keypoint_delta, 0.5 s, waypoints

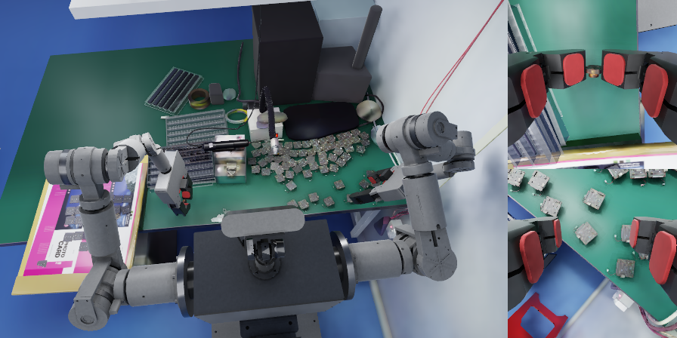R 431 1174 574, -30 90 30, 71 1 70, 106. L -319 1224 540, 5 100 -1, -14 -1 -99, 3. Camera 1284, -2 87 50, 100 2 0

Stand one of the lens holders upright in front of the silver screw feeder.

R500500500504500503497500497 L509498497514498498513498489
